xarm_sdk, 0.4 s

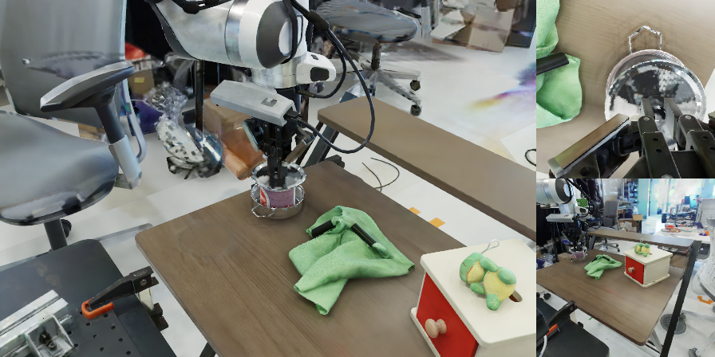R 635 233 82, 0 0 -100, -37 93 0, 17. Camera 205 -400 553, 46 71 -54, 84 -54 0
arm.set_servo_cartesian([634.6, 233.3, 81.7, 179.9, 0.0, -158.4])
arm.set_gripper_position(164)

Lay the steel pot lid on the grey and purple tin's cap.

arm.set_servo_cartesian([635.2, 232.5, 78.6, 180.1, 0.0, -158.3])
arm.set_gripper_position(1)
